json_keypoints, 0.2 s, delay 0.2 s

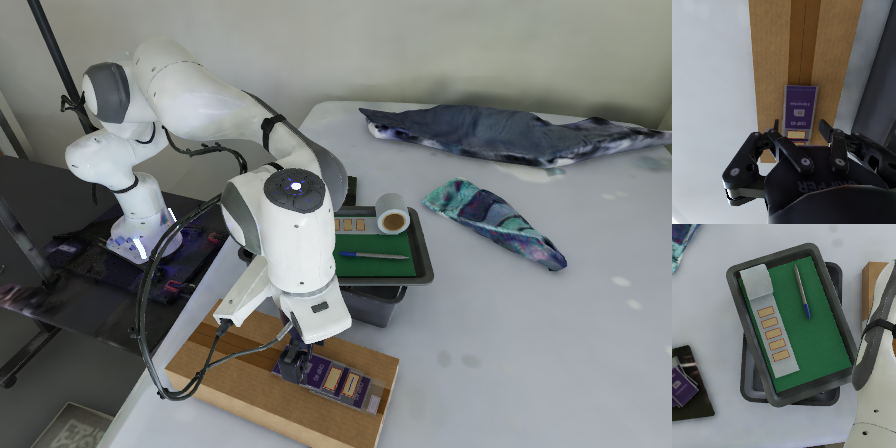R 649 -346 126, 0 -1 -100, 2 100 -1, 70. Camera 805 -671 714, -25 73 -64, 95 32 0
{"arm": {"points": [649.6, -344.7, 245.7, 648.4, -390.4, 126.0, 650.5, -300.9, 125.3]}}

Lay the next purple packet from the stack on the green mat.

{"arm": {"points": [631.0, -295.7, 292.0, 632.9, -340.3, 172.1, 628.7, -251.5, 171.9]}}
